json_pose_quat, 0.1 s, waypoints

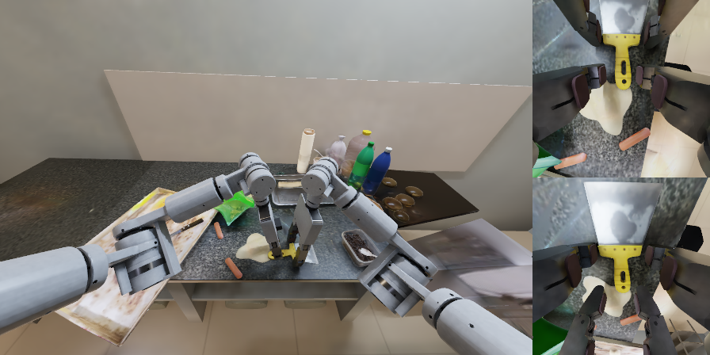R 513 -148 17, -2 10 -99, -100 -6 2, 101. L 507 -72 49, 2 -24 -97, -99 -10 0, 70. Base. Camera 61 1 760, 80 -2 -60, 0 -100 4
{"right": {"position": [0.513, -0.148, 0.017], "rotation": [0.029, -0.728, 0.683, 0.044], "gripper": 0.101}, "left": {"position": [0.507, -0.072, 0.049], "rotation": [0.083, 0.737, -0.664, 0.092], "gripper": 0.070}, "base": [0.000, 0.000, 0.000]}

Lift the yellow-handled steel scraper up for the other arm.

{"right": {"position": [0.515, -0.148, 0.016], "rotation": [0.032, -0.730, 0.682, 0.045]}, "left": {"position": [0.506, -0.072, 0.049], "rotation": [0.084, 0.735, -0.667, 0.091], "gripper": 0.071}}
